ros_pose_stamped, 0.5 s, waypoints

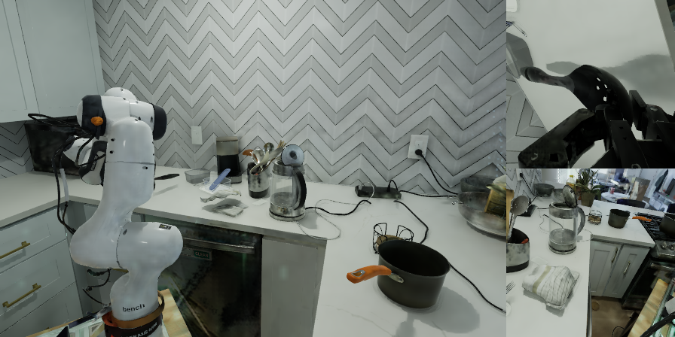R 92 694 110, 58 42 -69, -74 -7 -67, 13. Camera -47 -659 549, 50 82 -28, 86 -52 0
pose: {position: {x: 0.0919, y: 0.6945, z: 0.1100}, orientation: {x: -0.725, y: 0.568, z: -0.108, w: 0.376}}
gripper: {position: 0.0133}

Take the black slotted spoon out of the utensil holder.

pose: {position: {x: 0.1031, y: 0.7137, z: 0.0561}, orientation: {x: -0.729, y: 0.560, z: -0.119, w: 0.375}}
gripper: {position: 0.0004}
